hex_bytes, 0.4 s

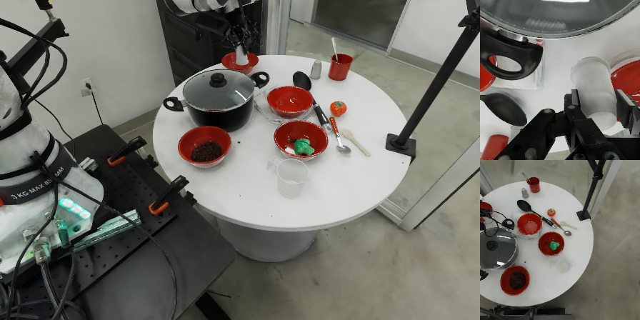R -10 421 896, 22 95 21, -70 0 72, 40. Camera 594, -3 75 66, 100 4 0

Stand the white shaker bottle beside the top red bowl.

8C4A1A8C37D67FC78BFFE
